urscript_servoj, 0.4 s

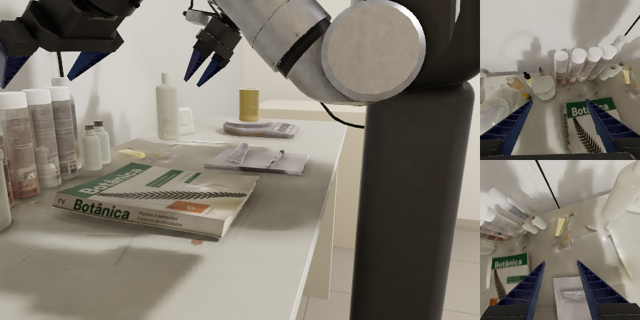R joints -15 -11 -9 -134 -21 102 -70, 403 -217 187, 62 15 -77, -9 -96 -26, 60. L joints -7 9 8 -138 16 84 91, 430 222 217, 79 -12 -61, -13 -99 3, 103. Camera 15 656 244, 29 -92 -26, -95 -30 0
servoj([-0.2637, -0.1885, -0.1529, -2.3347, -0.3703, 1.7758, -1.2303]) # right
rq_move(107) # right
servoj([-0.1207, 0.1528, 0.1345, -2.4058, 0.2727, 1.4734, 1.5901]) # left
rq_move(0) # left

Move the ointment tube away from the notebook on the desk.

servoj([-0.3023, -0.2162, -0.1276, -2.2651, -0.3956, 1.9093, -0.9444]) # right
rq_move(106) # right
